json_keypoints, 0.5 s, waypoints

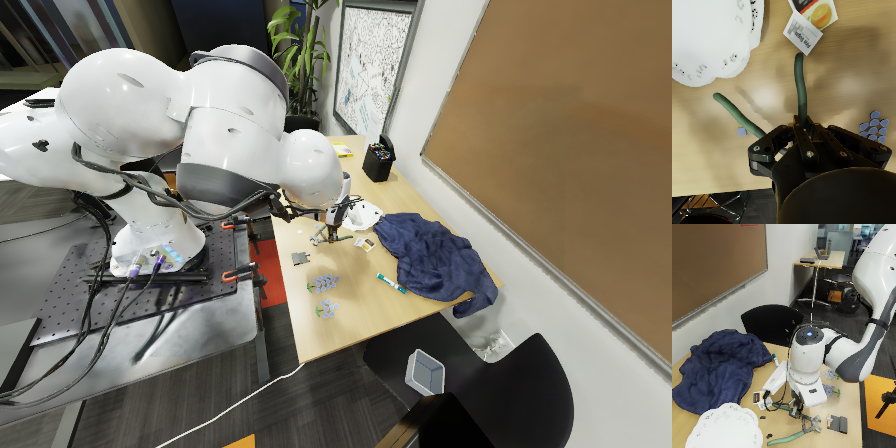R 509 1 48, 2 2 -100, -20 -98 -3, 15. Camera 250 -507 754, 33 61 -73, 92 -37 10
{"arm": {"points": [507.5, -1.9, 167.9, 512.8, 18.2, 48.5, 505.8, -16.0, 47.5]}}

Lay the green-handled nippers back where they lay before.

{"arm": {"points": [493.9, 76.2, 179.6, 496.3, 85.9, 59.5, 489.8, 66.5, 59.6]}}
